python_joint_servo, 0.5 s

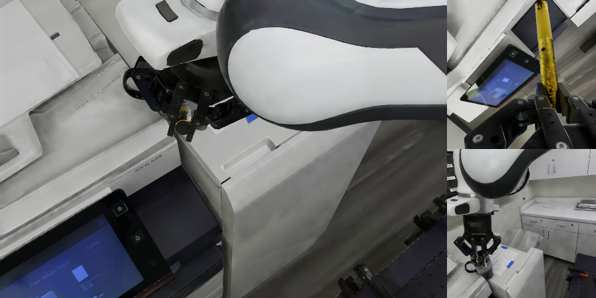R joints 17 -14 8 -129 14 125 -113, 459 259 276, 10 23 -97, -76 -61 -23, 18. Camera 194 413 780, 37 -30 -88, -63 -77 0
arm.servo_j([0.297, -0.247, 0.147, -2.248, 0.240, 2.189, -1.972])
arm.gripper.move(0.018)

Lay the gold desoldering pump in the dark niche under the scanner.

arm.servo_j([0.366, -0.064, 0.214, -2.455, -0.045, 2.494, -2.367])
arm.gripper.move(0.000)
